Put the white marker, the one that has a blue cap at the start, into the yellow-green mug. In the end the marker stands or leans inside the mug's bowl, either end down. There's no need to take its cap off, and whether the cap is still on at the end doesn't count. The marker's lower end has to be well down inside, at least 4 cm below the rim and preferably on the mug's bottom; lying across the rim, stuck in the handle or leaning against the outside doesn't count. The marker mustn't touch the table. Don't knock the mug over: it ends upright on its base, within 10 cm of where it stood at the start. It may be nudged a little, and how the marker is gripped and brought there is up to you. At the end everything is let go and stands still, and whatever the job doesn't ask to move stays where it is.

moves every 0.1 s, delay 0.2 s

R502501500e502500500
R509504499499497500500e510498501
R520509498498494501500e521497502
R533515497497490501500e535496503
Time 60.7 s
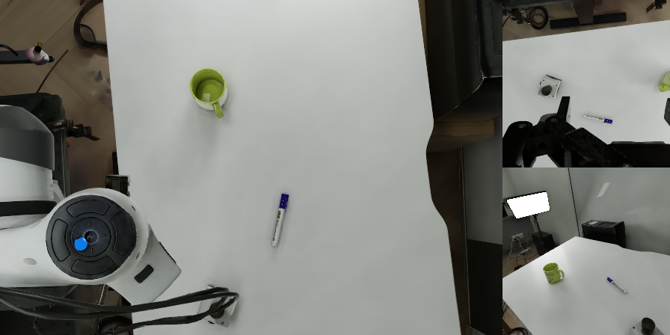C587 R452703240483598496502504600088e345629229

R548523496495486501500e551495504
R560531495493483502500e565497506
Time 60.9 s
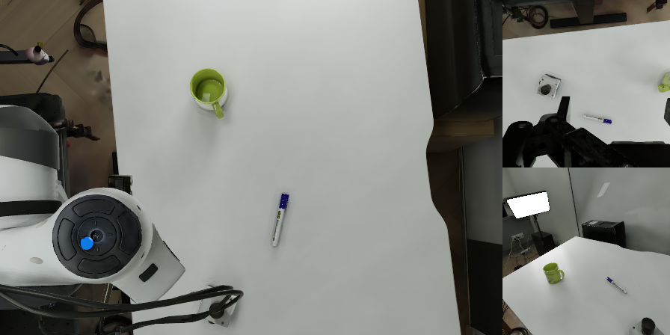C587 R454705240483598496498504600088e348629229

R569540496493480503500e578501508
R577550498492476504500e588507510
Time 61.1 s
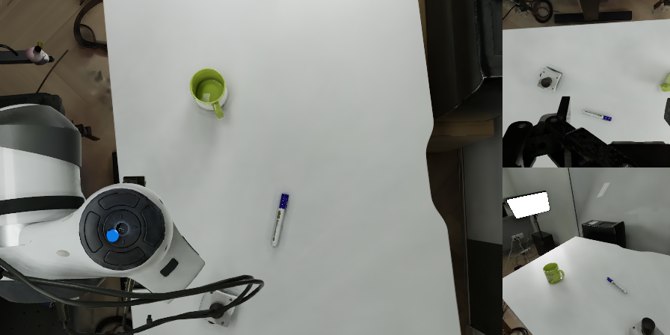C587 R459707239483598493493506600088e352628230

R582560500492473505500e595514511
R584570503492471506500e600524513
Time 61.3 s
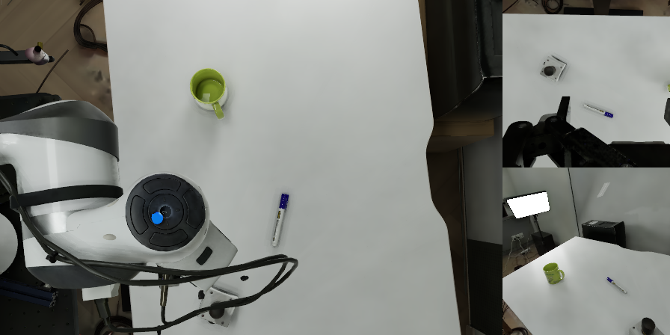C587 R468713239483598488484509598088e362628231

R584581505493469507500e602534514
R582590508494468507500e601544516
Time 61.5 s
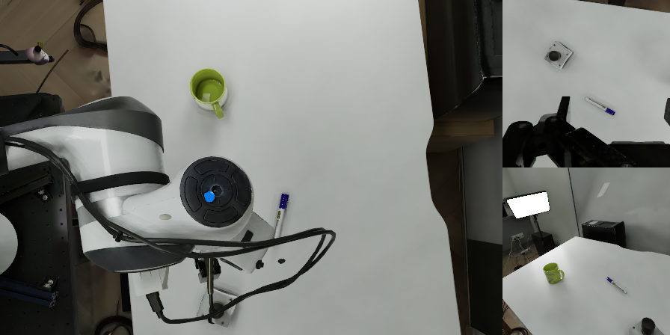C587 R482725239484597480467513593088e378631233

R578599509494467508500e598554517
R572606511495466508500e592563517
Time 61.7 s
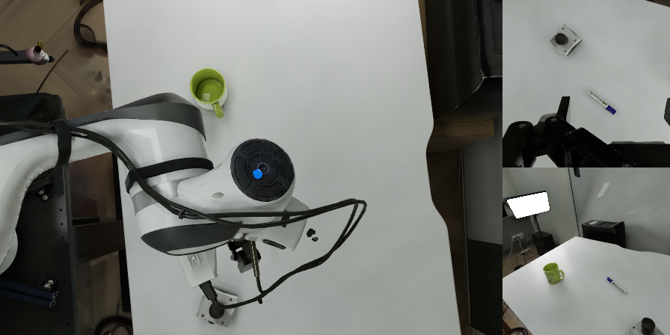C587 R490735240484596476456514589088e388634234

R564612513496466509500e585571518
R555614515497467509500e576576517
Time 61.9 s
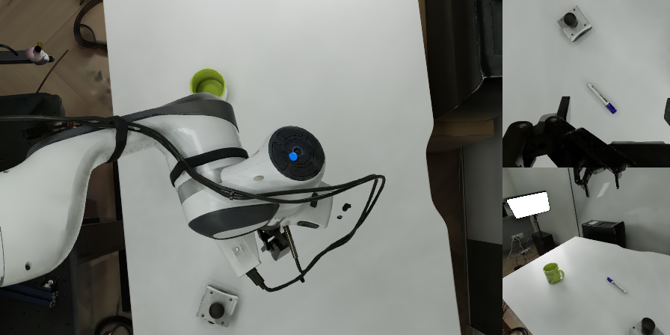C587 R502754241485594470438515577088e405643237

R546614515497468509500e566579516
R537611515498469508500e556580515
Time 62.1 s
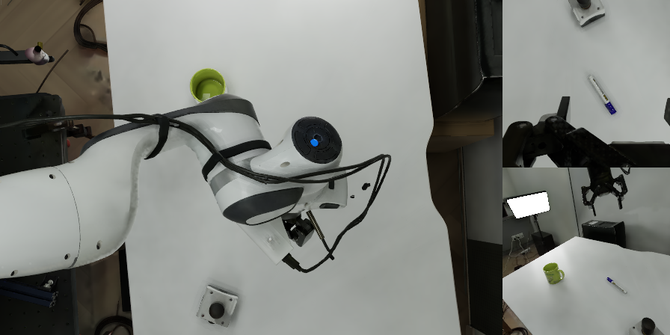C587 R508767243485593467428513568088e414650239

R529606514499471508500e546578513
R521597513499473507500e536573512
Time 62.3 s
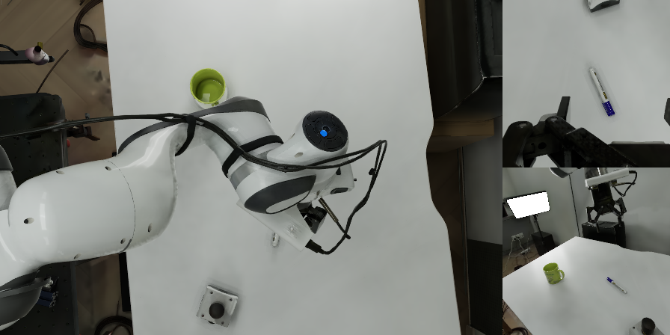C587 R513785245486592463418510556088e423661242

R516585511500477506500e528566510
R512571510500480505500e520556508
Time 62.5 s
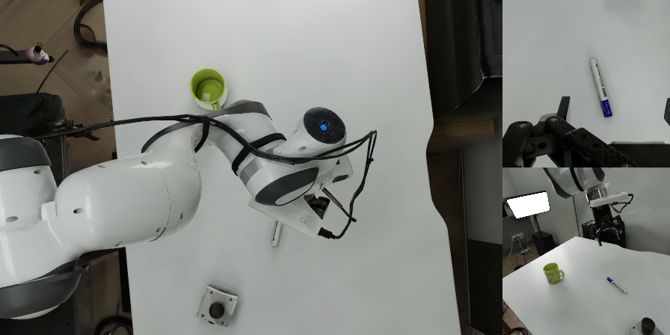C587 R515805248487591461409505541088e431674244

R510553508500484504500e514545506
R509534506500488502500e509531504
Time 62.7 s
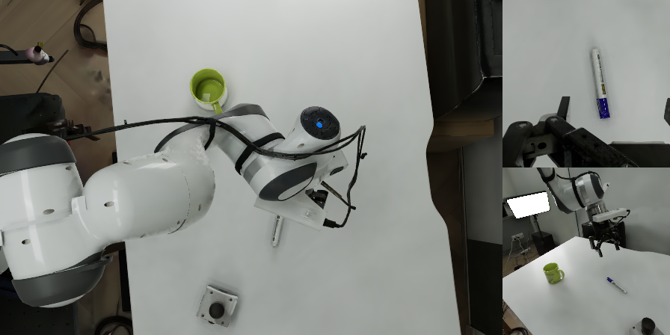C587 R515818249488591460405502531088e434683245

R510517504500493501500e505518502
R509505502500495500500
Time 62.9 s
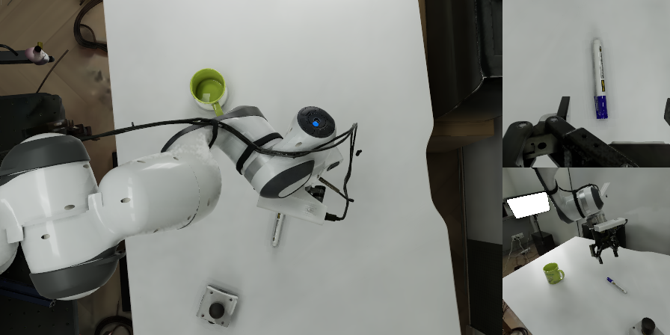C587 R515824250489591459404500527088e436687246

R508500501500497499500
R506498500
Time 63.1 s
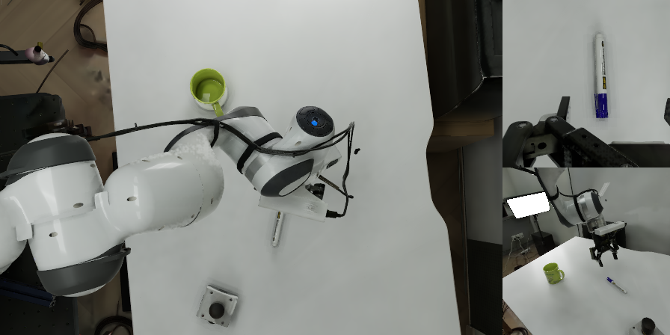C587 R516827251489591459403499524088e437690246

R504499500
R503500499
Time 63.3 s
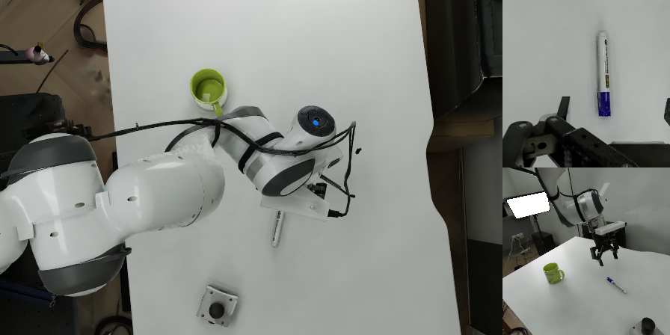C587 R517826251490591459403499524088e437691246

R502500500
hold
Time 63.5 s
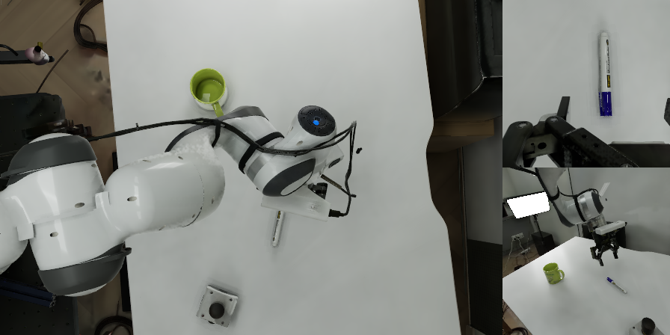C587 R517826251490591459403500523088e437691246

hold
hold
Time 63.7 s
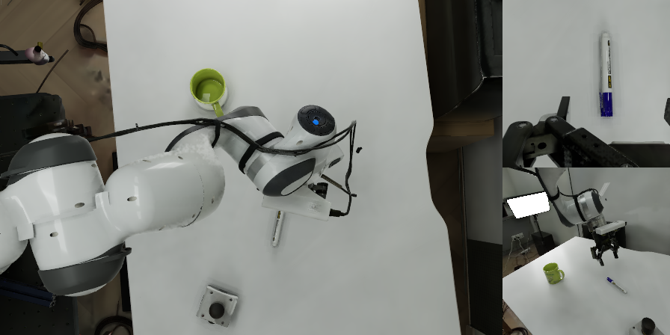C587 R517826251490591459403500522088e437691246

hold
hold
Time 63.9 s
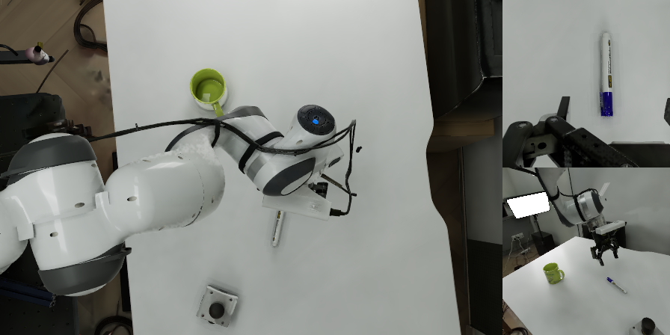C587 R518826251491591459402500522088e437691246

R499516499500500500471
R497531498500500500471
R496535498500500500475
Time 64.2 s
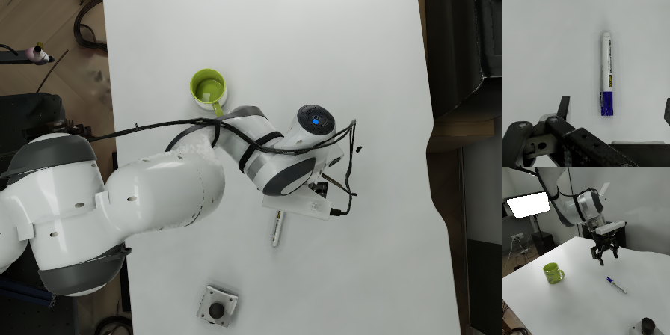C587 R518826251491591459402500522086e437691246

R498541497500500500485
R500540497
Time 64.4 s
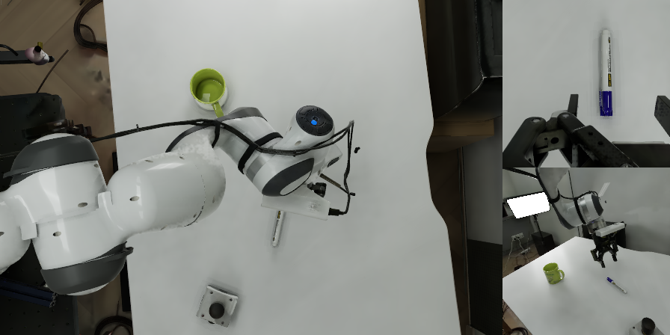C587 R517830251491591459402499521069e437693246

R503537497
R504526497
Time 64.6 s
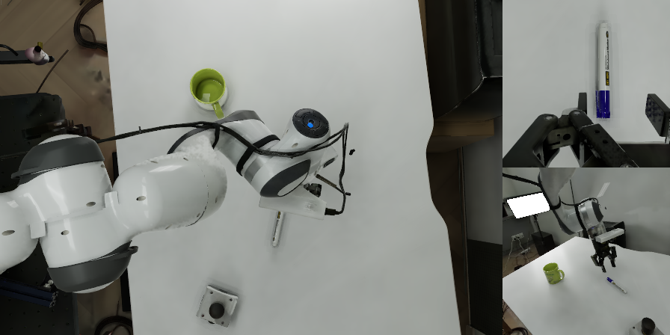C587 R515838251490591460402498520059e438698247

R505521497
R506517497
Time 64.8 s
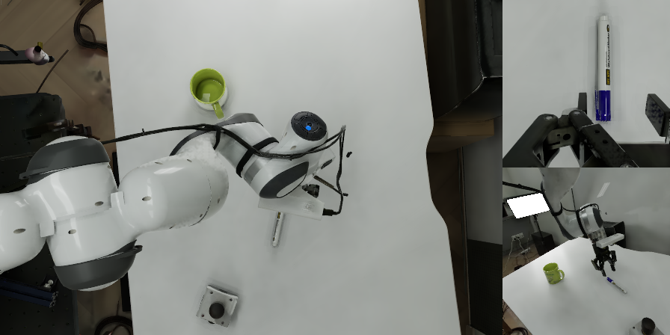C587 R515843251490591460402498520059e439702247

R505516498
R505515498
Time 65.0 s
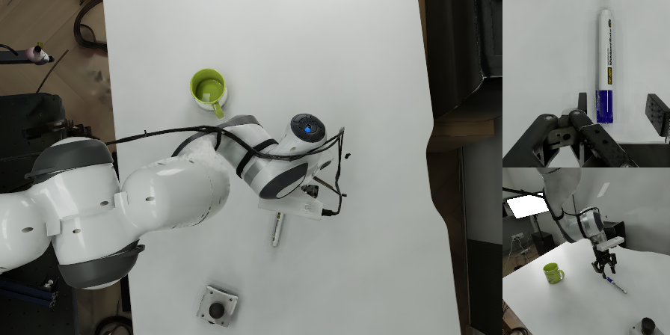C587 R515845251490591460402498520059e439705247

R504511498
R504509498
